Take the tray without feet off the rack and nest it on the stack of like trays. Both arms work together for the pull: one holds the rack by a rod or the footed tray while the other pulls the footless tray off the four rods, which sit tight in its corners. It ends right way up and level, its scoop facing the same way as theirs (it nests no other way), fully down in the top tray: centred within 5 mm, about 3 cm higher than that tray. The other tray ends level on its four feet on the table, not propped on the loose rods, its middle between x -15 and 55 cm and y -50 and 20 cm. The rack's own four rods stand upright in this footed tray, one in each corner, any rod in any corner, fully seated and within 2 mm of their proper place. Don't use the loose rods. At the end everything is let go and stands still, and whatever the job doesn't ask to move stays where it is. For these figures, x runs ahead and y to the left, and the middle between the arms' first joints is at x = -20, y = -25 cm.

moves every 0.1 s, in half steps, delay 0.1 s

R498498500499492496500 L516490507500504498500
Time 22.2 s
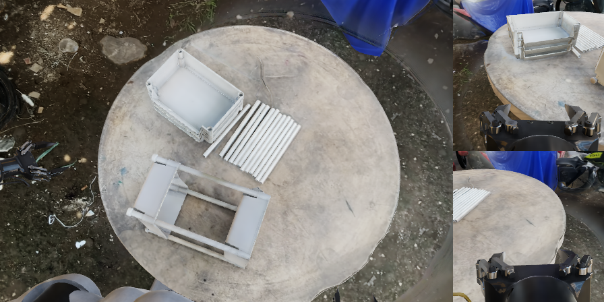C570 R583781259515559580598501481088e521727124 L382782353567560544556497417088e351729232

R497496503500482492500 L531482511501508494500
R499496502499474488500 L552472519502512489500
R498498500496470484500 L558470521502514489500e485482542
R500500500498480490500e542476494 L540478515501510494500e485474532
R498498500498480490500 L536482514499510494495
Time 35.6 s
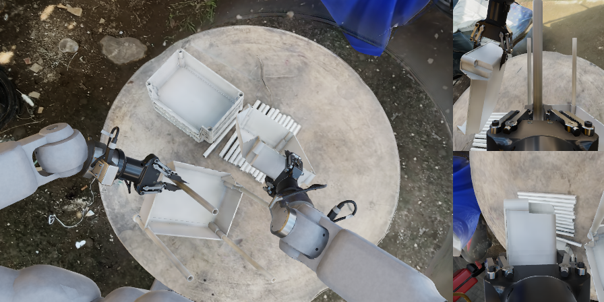C570 R532743334494568573446559441070e589642226 L478737316576564492459538417013e354653271

R502498524507468486490 L526522531486498468490
R502496526507468488490 L528526531483498469490
R502496524507466486490 L529532528481500472490
R506494525507468486490 L529536526478502474490
R504492526507468486490 L527540527474502477490
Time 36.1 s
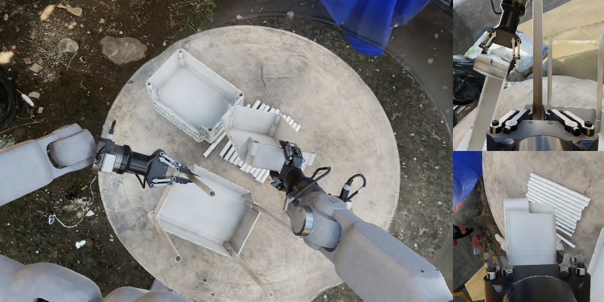C570 R531742339478565573474568431070e587639226 L485745322590541484468536412013e350681282

R504492526509468484490 L523546528472500478490
R505492523509468484490 L518552527472498478490
R505494523507468486490 L514560525473498480490
R506496517504482491490 L506536519484498485490
R506496517504484491490 L504536518485498487490
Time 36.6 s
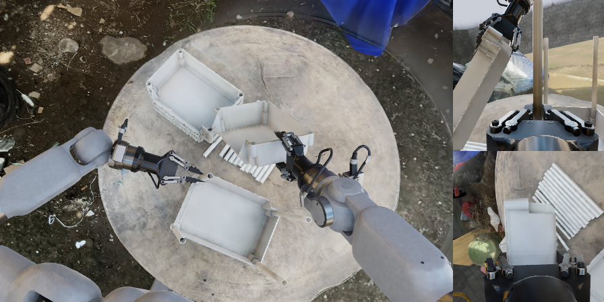C570 R532741345466564569503574433070e586638228 L490760326595521476472519406013e354719284

R499496515506476488490 L503548514482500484490
R504496518504480491490 L505552511482498486490
R504496516502484491490 L502546516483498488490
R503496514504484491490 L499538515485498487490e533560492
R503496512504484493490 L499538515488498491490e531554491
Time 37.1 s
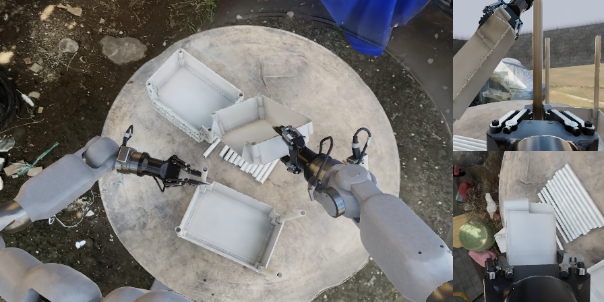C570 R532740348459565564522575437070e584637230 L490773328596507474474508404013e361734284

R502498510503488495490 L499528513490498492490
R500496510503492495490 L499518513494498491490
R500498508503492495490e481486515 L500514508496498493490
R499498506501492498490e479484515 L500510508497498495490
R502496508501494498490 L499508506
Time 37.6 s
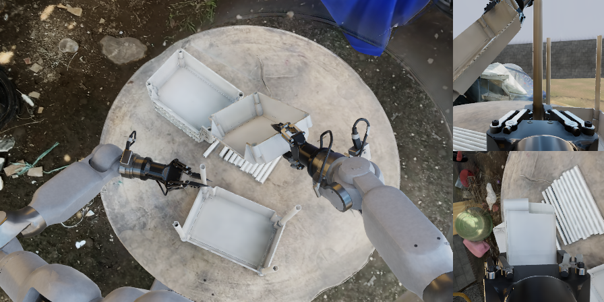C570 R532740349456566561531575442070e582636233 L490781329597500475475502403013e367743282

R502494510503496497490 L499506504497500497490
R497496507501494498490 L499506504
R497498505501494498490e482488512 L499508504497500497490
R499498506501494498490e480486513 L499508504
R501496504 L500504502
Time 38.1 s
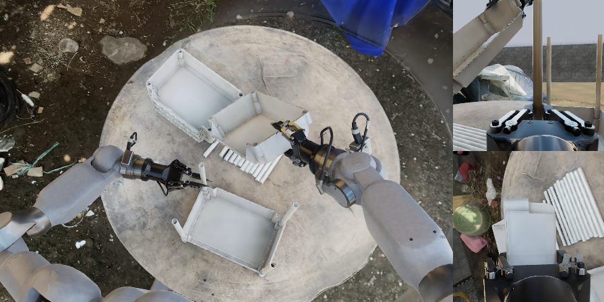C570 R532740350455567559536575444070e580635235 L490783330597498475475500403013e369746282

R501496506
R499496504
R499496502
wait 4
L499500502500500498524
L498500500500500498524
L500498500500500500520
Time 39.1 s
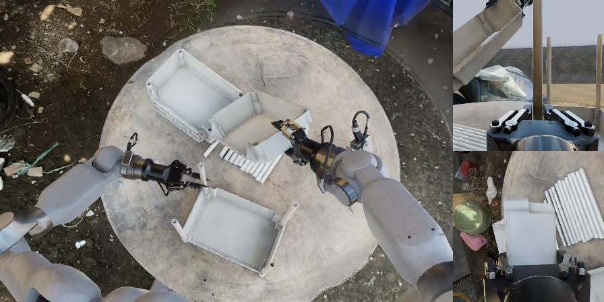C570 R532739351454566559537575445070e579634235 L490784330597497475475500403024e369746282

L500496500500500500505
hold
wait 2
L475498508
L452498515502500501500
L444480533514502507500
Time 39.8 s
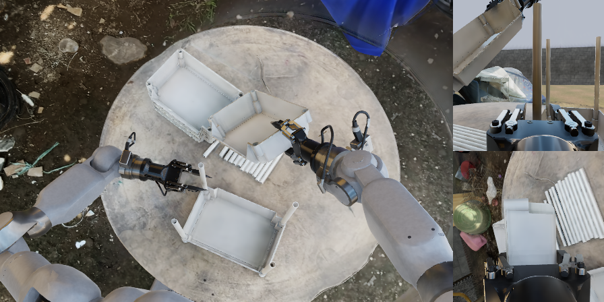C570 R532739351454566559537575445070e579634235 L487783330597497474474500403036e368745282

L448458543521504512500
L468436548530506514500
L488432544530508516500
L509426541530508516500
L518426541530508516500
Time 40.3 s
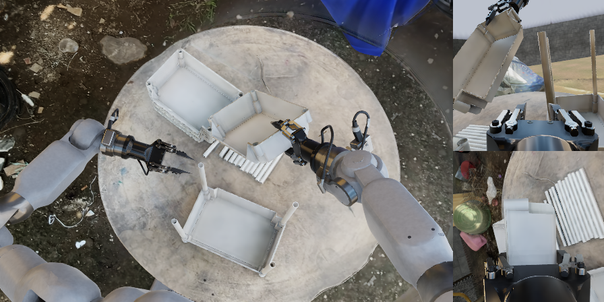C570 R532739351454566559537575445070e579634235 L478772341595514471469515406036e364734288

L535424535530510514500
L547424534530512514500
L565428524528516516500
L576432519526516516500
L557456507516512509500
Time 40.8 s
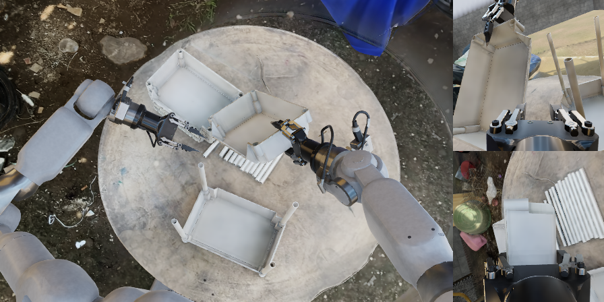C570 R532739351454566559537575445070e579634235 L489756350588536468457532416036e368729298

L531480501509508502500e517482529
L516504496503504503500e504478518
L512502499503502503500
L512500497503502503500
L514500497
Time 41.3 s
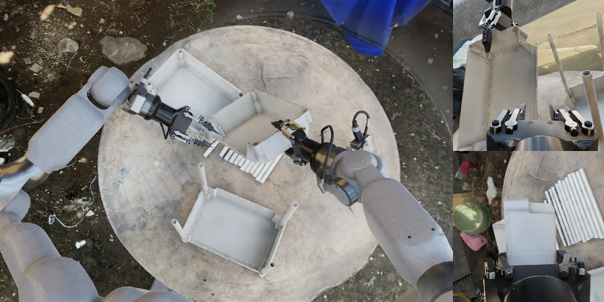C570 R532739351454566559537575445070e579634235 L495752350585542467451535420036e373727305

L516500496502504501500
L510500498e503486512
Le497484507
hold
hold
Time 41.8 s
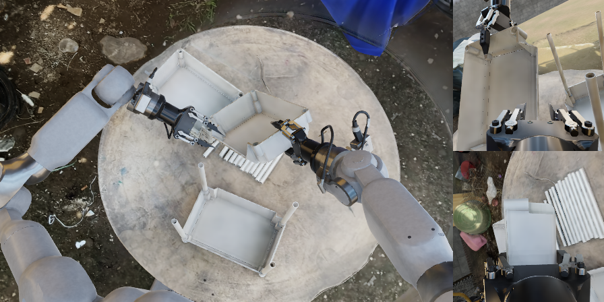C570 R532739351454566559537575445070e579634235 L498752349584543466449535421036e375726307

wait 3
L518508496500498500495
L535514490498498500495
L540518478499500502489
L536520479500500502492
Re483488506 L525514486500502500488
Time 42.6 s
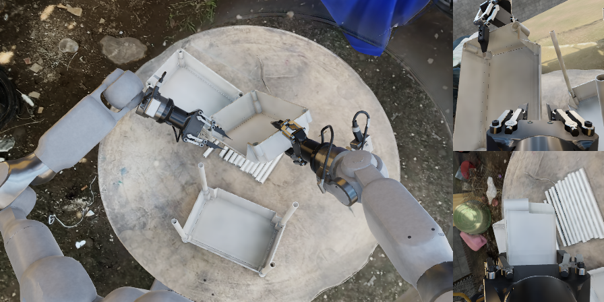C570 R532739351454566559537575445070e578634235 L504755348584543467451535421027e377727308

Re481486508 L518512488498502500492
L509506494500500500477
L501502498500500500481e497492503
L500502498500500500491e497490503
hold
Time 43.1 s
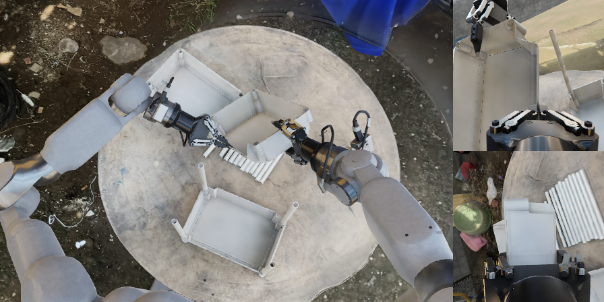C570 R532739351455566559537575445070e577632236 L507757346584543466450535421002e378728309

hold
hold
hold
hold
R498502500500500500519
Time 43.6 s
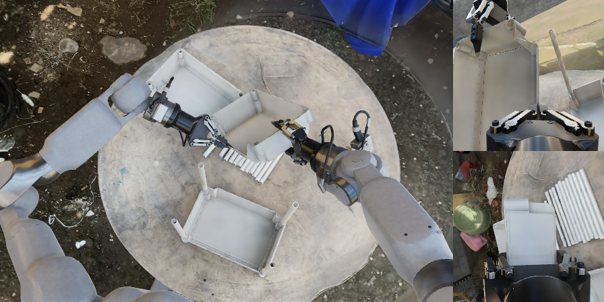C570 R532739351454566559537575445070e576632236 L507757346584543466450535421002e378728309

R498502500500500500519
R500502500500500500515
R502500501500500500505
hold
hold
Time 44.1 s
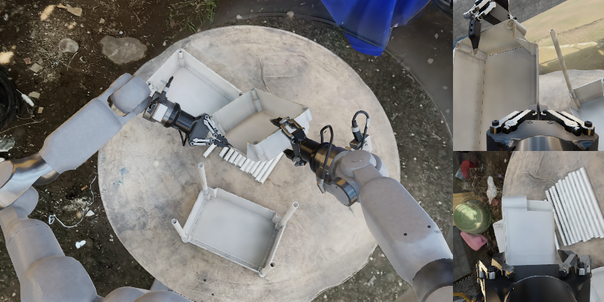C570 R532739351454566559537575445087e576632236 L507757346584543467450535421002e377727309

hold
R508492492
R512482483
R524464470
R529454458
R529458465
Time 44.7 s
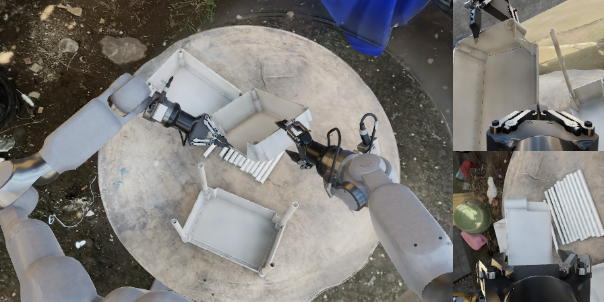C570 R535734347454566559537575445087e577630230 L507757346584543467450535421002e377727309

R525462465 L488502511500500502499
R526460463 L477504524503500503499
R519470475 L461506544508496506499
R509486488 L451508553509494510499e486472503
R504496491 L449506553509496510499
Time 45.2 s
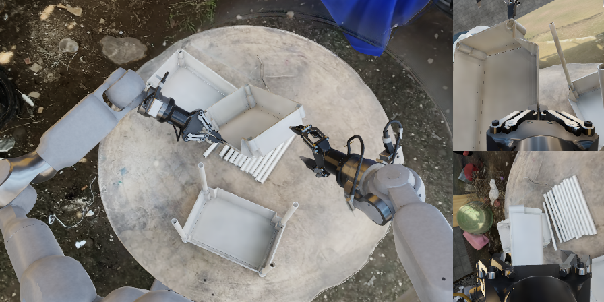C570 R541725339454566560537575445087e579627218 L501758352582547469450536421002e377726309

R503496495 L451508553513496511499
R501498496e512508491 L451512554513494513499
Re514510491 L454510548513494513499
L454512548513494513499
L450514551516494515499
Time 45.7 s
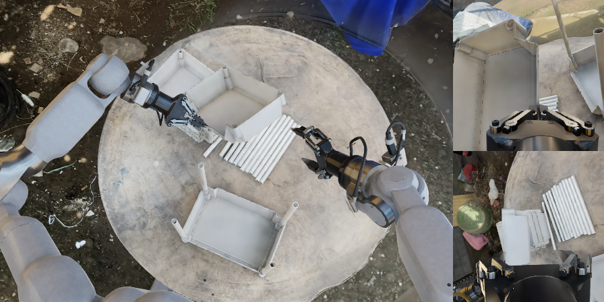C570 R542725338454566559536575445087e580628216 L489761364577559478449538423002e374720310

L456512547514494515499
L455512545516492517499
L452518548519492518499e485472499
L459514542516494515499e487474499
Re511510495 L462518542516494517499
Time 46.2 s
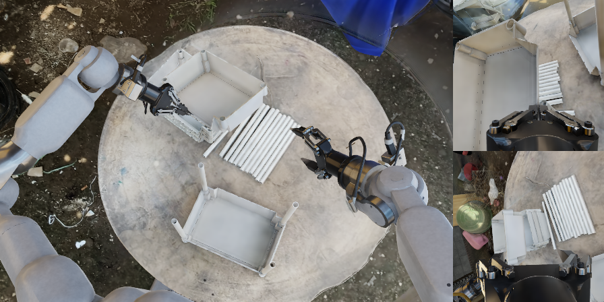C570 R542725338454566559537575445087e580628216 L477765376568573492447541426002e371715309

Re511510495 L457524547519492520499
L466518532516494515499
L475516526513494513499
L475522526514494515499
L479520523514494515499
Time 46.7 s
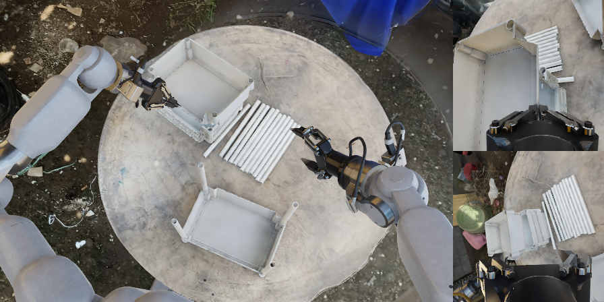C570 R542725338454566559537575445087e582629215 L468770386556582506445543429002e370713309

L485512516511496510499
L490510511507498504499
L488512511505498503499
L490514509
L492510508503500503499
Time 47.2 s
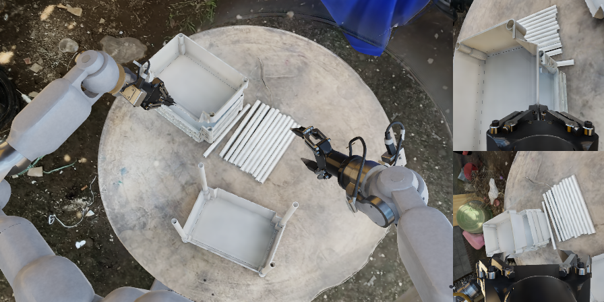C570 R542725338454566559537575445087e582630215 L464774389550585513444544430002e369712308

Re509508496 L492510510
Re509508496 L496508509502500501499
L494508510
L496508507502498501499
L497506505
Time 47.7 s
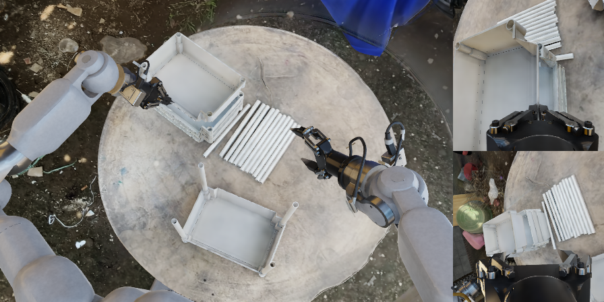C570 R542725338454566559537575445087e583631215 L462776392549586515443544431002e369712308

hold
hold
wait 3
L501506498
L501510498
L501512496
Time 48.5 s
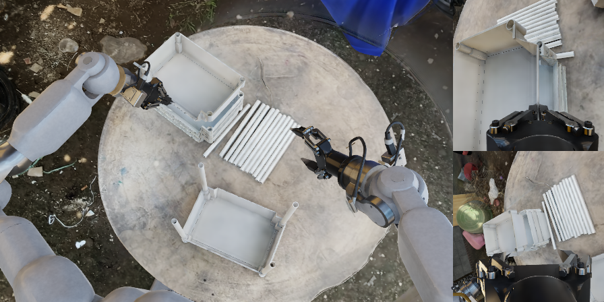C570 R542725338454566559537575445087e583631215 L462777392548586516443544431002e369712308

L501512498
L501514498
L501514498
L502514500
L500514500
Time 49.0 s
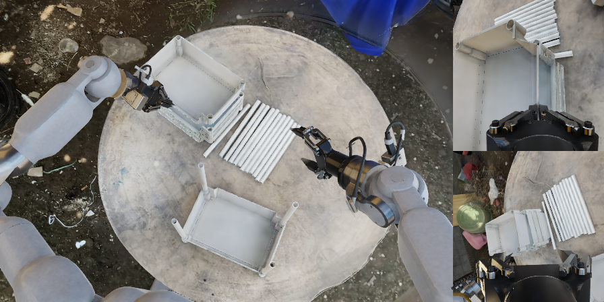C570 R542725338454566559537575445087e583631215 L462780391548586516443544430002e369713308

L500514502500502498499
L500514502
L500514502501500498499
L502514501
L500514500502500500499
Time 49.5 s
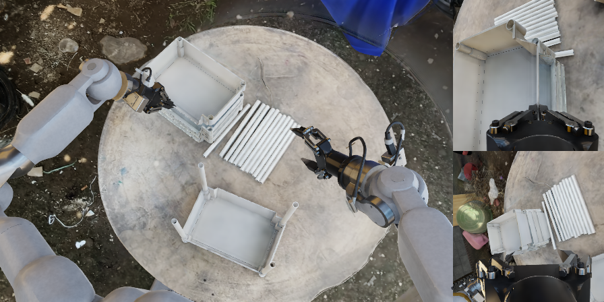C570 R542725338454566559537575445087e583631215 L463783392550585516444546431002e369714308

L500512502503500497499
L500512498
L497514497503500497499
L500514498
L497514497503500497499
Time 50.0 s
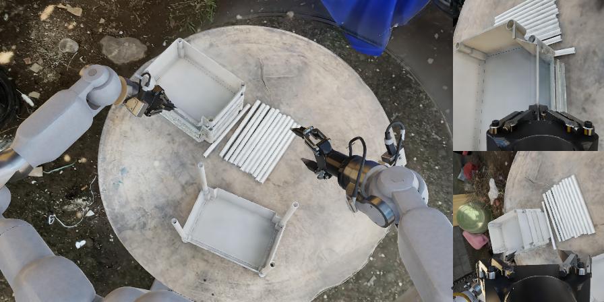C570 R542725338454566559537575445087e583631215 L463786392551584519445549432002e368715306

L500512498503502497499
L497514497
L498514499501500498499
L498514499
L495516497
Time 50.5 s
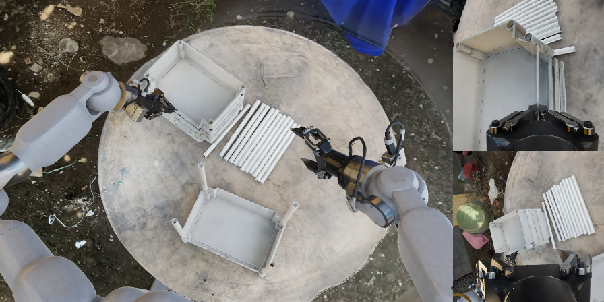C570 R542725338454566559537575445087e583631215 L463789392553582521446552434002e367715305

L498510499
L498510499
L498512500
L498514500
L500514500
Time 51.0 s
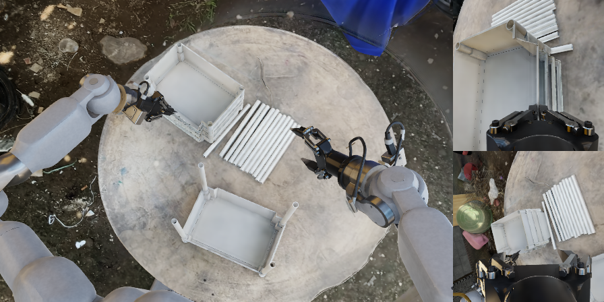C570 R542725338454566559537575445087e583631215 L463792391553582521446552434002e367716304

L500508498
L500504498
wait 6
L500502498500500500525
L500502498500500500525
L500500500500500500519
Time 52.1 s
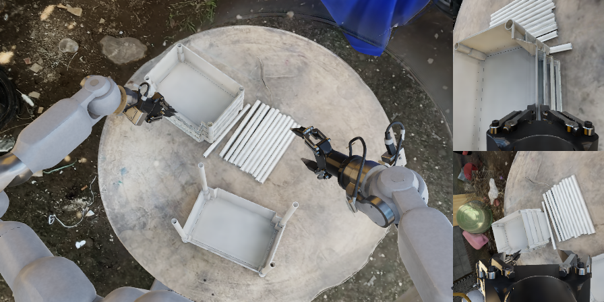C570 R542725338454566559537575445087e583631215 L462794391553582521446552434014e367716304

L501496504
L501496504
L500496502
hold
L494488499
L487478497
L471456490
